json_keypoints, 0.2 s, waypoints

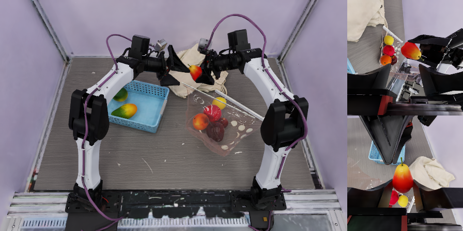R 444 -95 227, 24 84 -48, 97 -23 9, 58. L 432 -24 230, 17 -92 -36, -8 -38 92, 88. Camera -181 16 943, 52 -1 -86, -1 -100 0
{"right": {"points": [415.4, -195.8, 285.4, 406.8, -85.9, 224.0, 482.1, -103.7, 230.7]}, "left": {"points": [412.2, 86.2, 273.1, 427.8, -44.3, 279.7, 436.8, -3.4, 179.8]}}

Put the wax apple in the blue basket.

{"right": {"points": [416.2, -196.0, 281.6, 416.4, -88.9, 220.2, 473.2, -102.5, 224.5]}, "left": {"points": [412.4, 82.4, 282.9, 423.5, -48.3, 294.9, 435.8, -11.4, 193.4]}}
